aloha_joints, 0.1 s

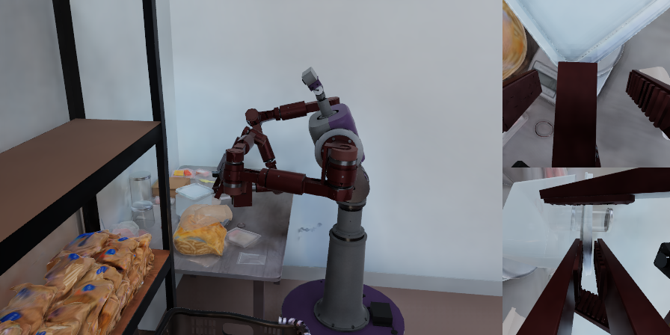R joints 11 95 116 101 -18 -105 -122, 580 -19 141, 95 31 0, 0 -1 100, 9. L joints -25 102 5 -80 -68 96 -112, 580 -23 131, 42 16 -89, 34 -94 -1, 79. Base. Camera 184 1732 900, 13 -93 -34, -99 -14 0
[-0.436, 1.786, 0.081, -1.404, -1.191, 1.675, -1.956, 0.86, 0.185, 1.656, 2.021, 1.761, -0.312, -1.838, -2.127, 0.10, 0.000, 0.000, 0.000]

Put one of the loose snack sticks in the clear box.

[-0.484, 1.773, 0.020, -1.473, -1.229, 1.730, -1.951, 0.84, 0.185, 1.656, 2.021, 1.761, -0.312, -1.838, -2.127, 0.00, 0.000, 0.000, 0.000]
